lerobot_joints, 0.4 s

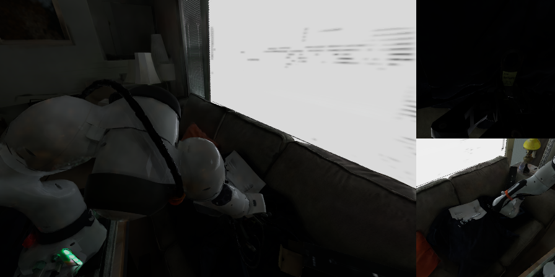R joints -44 66 36 -121 8 208 -61, 636 -52 326, 59 16 -79, -28 96 -2, 18. Camera 282 -447 969, 29 84 -46, 94 -34 -2
{"j1.pos": -44.1, "j2.pos": 66.3, "j3.pos": 36.0, "j4.pos": -120.6, "j5.pos": 8.2, "j6.pos": 208.3, "j7.pos": -60.9, "grip.pos": 20}

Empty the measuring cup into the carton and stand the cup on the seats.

{"j1.pos": -45.6, "j2.pos": 59.6, "j3.pos": 37.3, "j4.pos": -125.4, "j5.pos": 9.4, "j6.pos": 206.6, "j7.pos": -59.3, "grip.pos": 0}
